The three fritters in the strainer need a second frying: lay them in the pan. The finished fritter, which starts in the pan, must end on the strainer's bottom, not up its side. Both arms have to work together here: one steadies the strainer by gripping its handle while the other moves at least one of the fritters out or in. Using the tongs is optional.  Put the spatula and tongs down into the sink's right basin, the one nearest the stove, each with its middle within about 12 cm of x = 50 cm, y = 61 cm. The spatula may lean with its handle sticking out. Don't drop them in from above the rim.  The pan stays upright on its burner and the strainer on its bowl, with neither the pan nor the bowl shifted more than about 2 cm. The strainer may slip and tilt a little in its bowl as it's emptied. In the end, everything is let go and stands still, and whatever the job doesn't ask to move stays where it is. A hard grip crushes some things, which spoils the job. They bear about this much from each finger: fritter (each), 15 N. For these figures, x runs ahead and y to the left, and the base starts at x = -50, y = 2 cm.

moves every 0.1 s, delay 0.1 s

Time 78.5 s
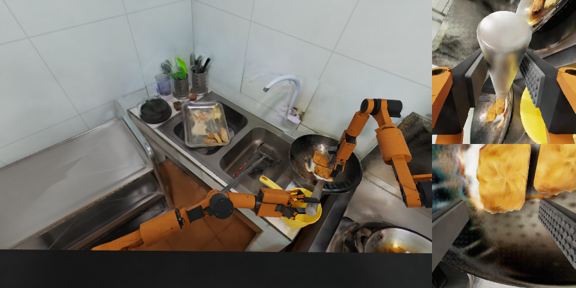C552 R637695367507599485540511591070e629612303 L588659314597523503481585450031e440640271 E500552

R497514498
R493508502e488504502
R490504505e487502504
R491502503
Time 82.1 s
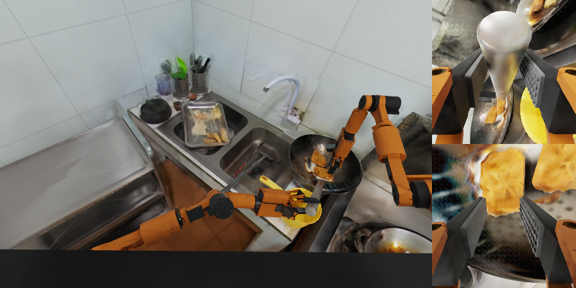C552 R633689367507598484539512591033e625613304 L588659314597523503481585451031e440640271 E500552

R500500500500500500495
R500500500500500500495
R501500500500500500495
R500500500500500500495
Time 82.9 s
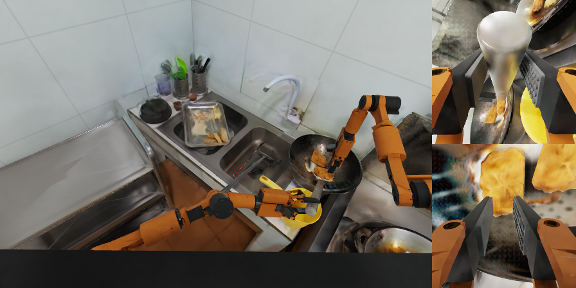C552 R633689367507598484539512591019e625613304 L588659314597523503481585451031e440640271 E500552

R500500500500500500495
R500500500500500500495
R500500500500500500495
R500500500500500500495
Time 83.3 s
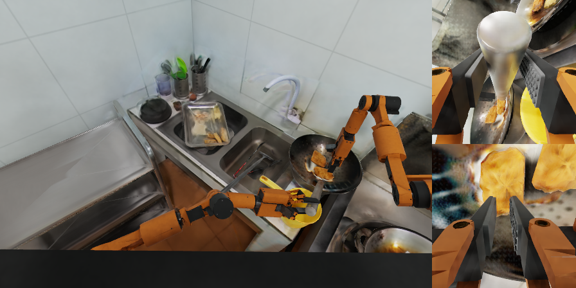C552 R633689367507598484539512591012e625613304 L588659314597523503481585451031e440640271 E500552

R500500500500500500495
R500500500500500500495
R500500500500500500495
hold
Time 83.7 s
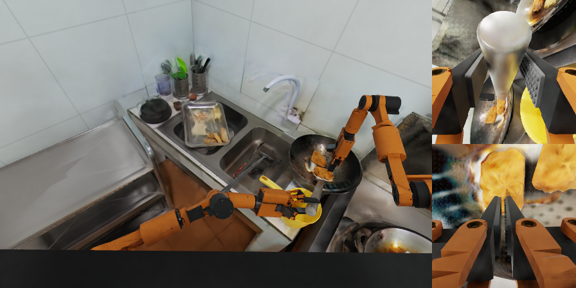C552 R633689368507598484539512591000e625613304 L588659314597523503481585451031e440640271 E500552

hold
hold
R501502500500499501540
R501503499500498502540
R501503499500498502540
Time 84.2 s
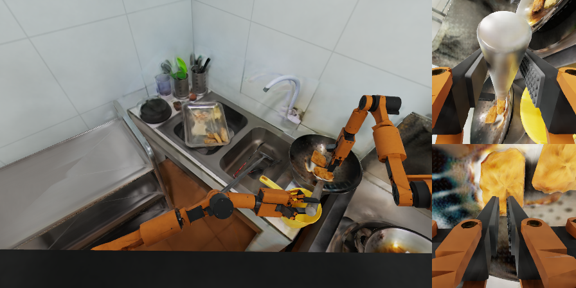C552 R633689368506599484537512592027e626613304 L588659314597523503481585451031e440640271 E500552

R502503499501498502540
R502503499501498502528
R502504498500497502516
R502503498500497502500
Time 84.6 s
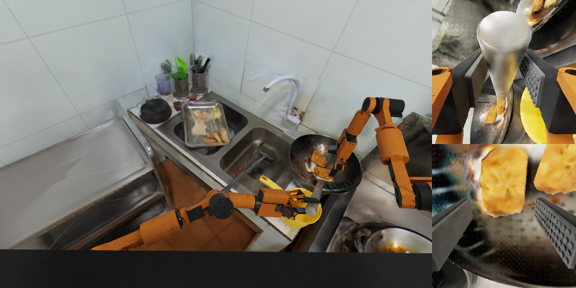C552 R634690367504599485533512593067e627613303 L588659314597523503481585451031e440640271 E500552

R502503498500498502500
R502504498500498502500
R501503499501498502500
R502508498501498502500
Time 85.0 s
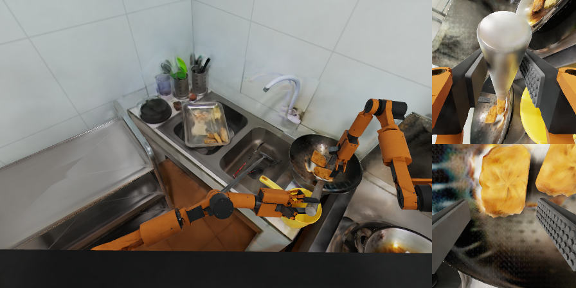C552 R634692366501599486530513594067e628614302 L588659314597523503481585451031e440640271 E500552

R502513497500498502500e496505497
R501514498e493505499
R499514498
R495510499
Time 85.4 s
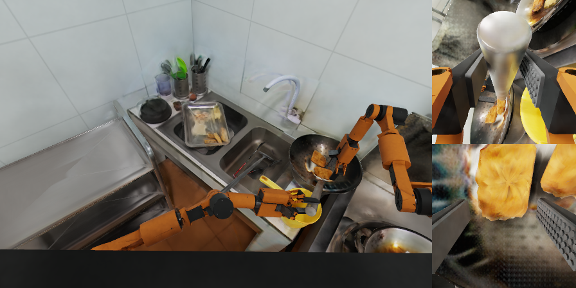C552 R635697366500599486528513595067e627615301 L588659314597523503481585451031e440640271 E500552

R491506501
R489504503
R489502503
R489501503
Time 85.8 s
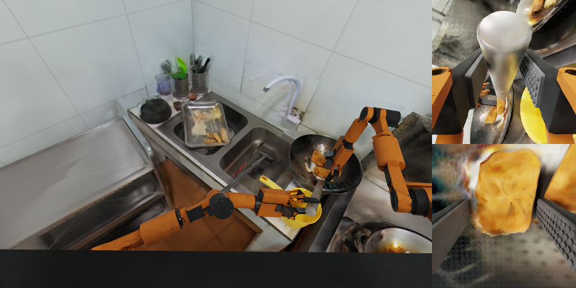C552 R631699366500599486528513595067e624616301 L588659314597523503481585451031e440640271 E500552

R489502504
R493501502500500500496
R498500501
R500499500500500500495
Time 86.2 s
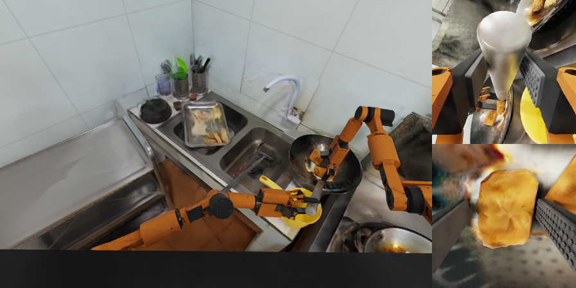C552 R629700367500599486528513595064e623616302 L588659314597523503481585451031e440640271 E500552

R500499500500500500495
R500500500500500500495
R500500500500500500495
R500500500500499500495
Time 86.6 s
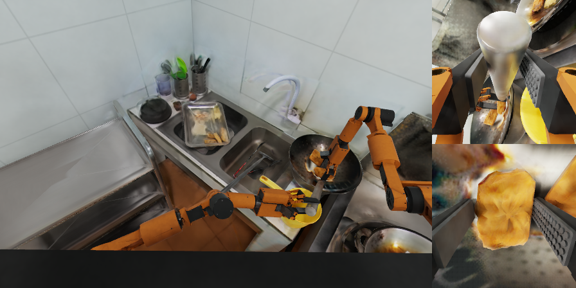C552 R629700367500599486528513595058e623616302 L588659314597523503481585451031e440640271 E500552

R500499500500500500495
R500499500500500500495
R500500500500500500495
R500500500500500500495
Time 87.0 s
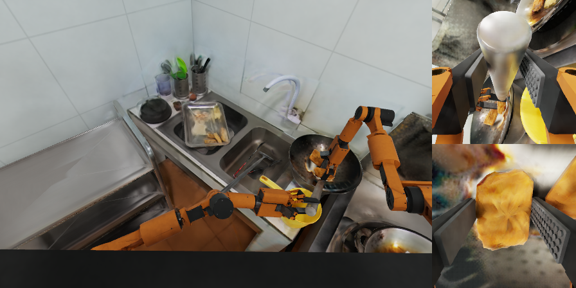C552 R629699367500599486528513595055e623616302 L588659314597523503481585451031e440640271 E500552

R500500500500500500495
R500500500500500500508
hold
R500495500
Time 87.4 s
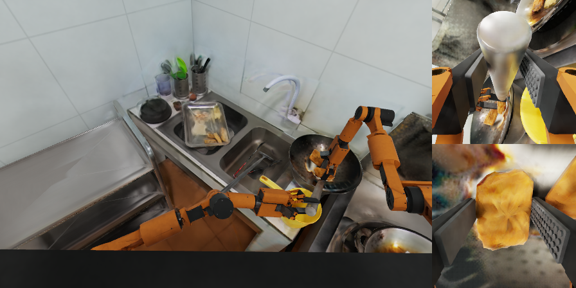C552 R629699367500599486528513595055e623616302 L588659314597523503481585451031e440640271 E500552

R500490500
R500484500
R500480500
R500482500
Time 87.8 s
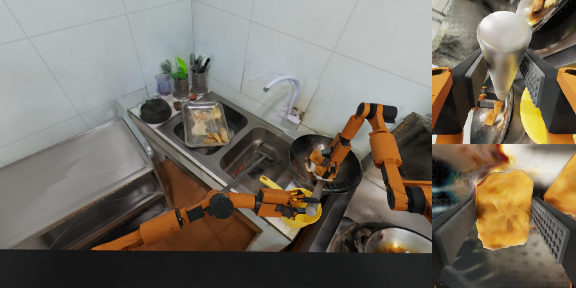C552 R628693367500599486528514595055e623616302 L588659314597523503481585451031e440640271 E500552

R500486500
R500493500
R501498500
hold
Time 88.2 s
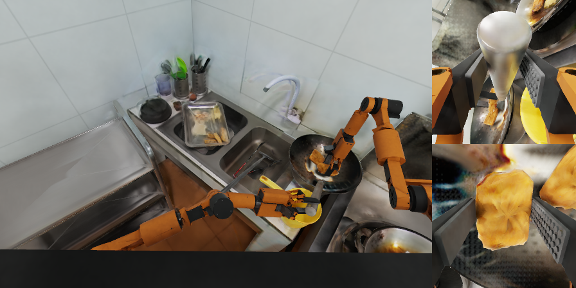C552 R628690367500599486528514595055e624615302 L588659314597523503481585451031e440640271 E500552

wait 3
R500493500
R500487499
R505476487502498500500
R510468476504497500500
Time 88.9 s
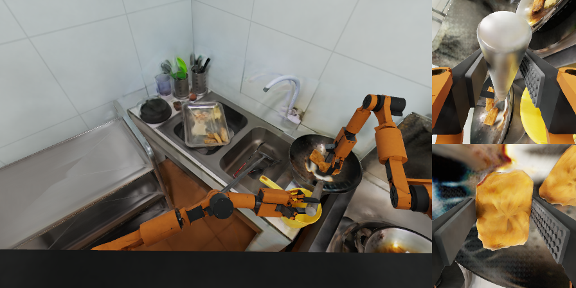C552 R628683366500599488526512596055e627617299 L587659314597523503481585450031e440640271 E500552

R518470460506496499500
R521473450508494499500
R525486442508494500500
R526498440509493500500
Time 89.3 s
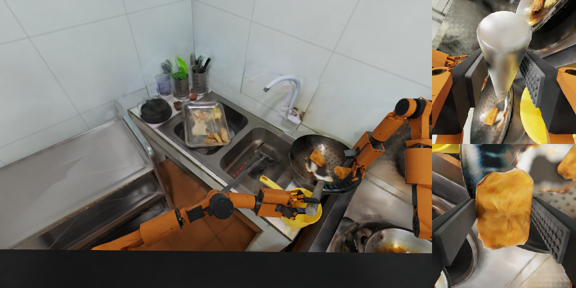C552 R636672347501600499519501598055e639624279 L588659314597523503481585451031e440640271 E500552

R527502438509493499500
R526502438509493499500
R526502438509493499500
R526502438508493499500
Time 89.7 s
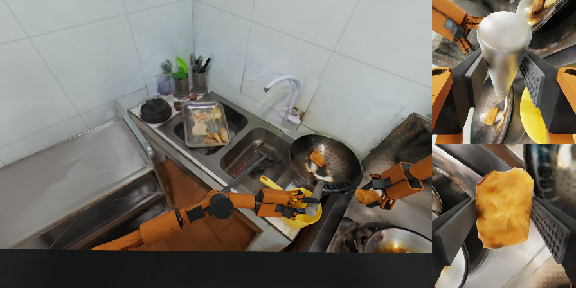C552 R646672322501599514508486599055e652627243 L588659314597523503481585451031e440640271 E500552

R525501437508493499500
R525501437509493500500
R525506437508493500500
R525510436508494500500
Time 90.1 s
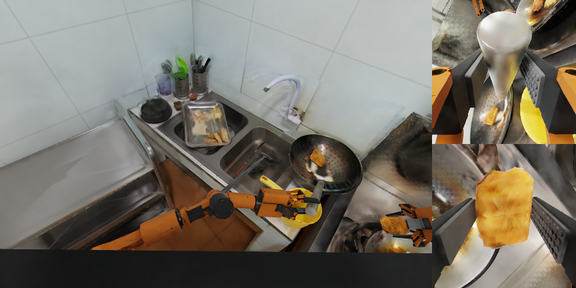C552 R657673297500596527495473596055e654618203 L588659314597523503481585450031e440640271 E500552

R520514444507495500500
R517517451506497500500e465477438
R510513468504498500500e476482461
R507508478502500501500
